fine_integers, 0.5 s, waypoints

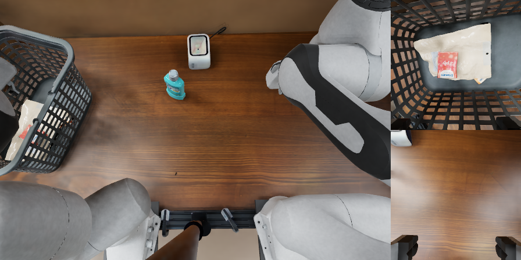R 323 -242 321, -3 0 -100, 2 -100 -1, 78. L 323 582 263, -22 -22 -95, 91 -39 -12, 77. Camera 23 29 896, 32 1 -95, -2 -100 -1
32312,-24206,32059,-31361,-262,437,7800,32324,58150,26348,25243,16967,-4733,7671

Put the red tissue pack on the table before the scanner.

32313,-24206,32059,-31361,-262,437,7800,29497,61189,15243,25383,17028,-4211,7800
